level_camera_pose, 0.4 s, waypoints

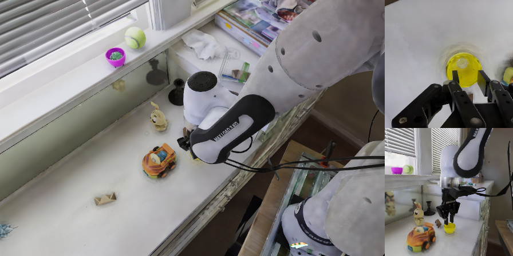R 26 769 384, 0 100 1, -91 0 -41, 34. Camera 828, 1 86 52, 100 -1 0
R506692346500600501409500459034

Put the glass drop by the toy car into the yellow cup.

R479681357502599514400502503040
